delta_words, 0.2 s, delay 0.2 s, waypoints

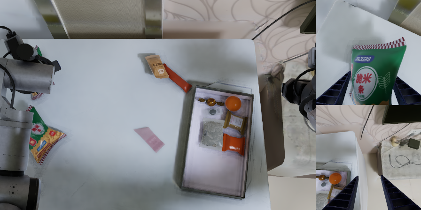R 356 867 354, 5 82 57, 100 0 -8, 50. L -356 995 445, -23 87 44, 89 0 46, 81. Camera 1027, 0 94 33, 100 0 0

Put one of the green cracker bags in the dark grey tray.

R right 0 tipaway 0 open 1 L left 1 tipaway 0 close 14
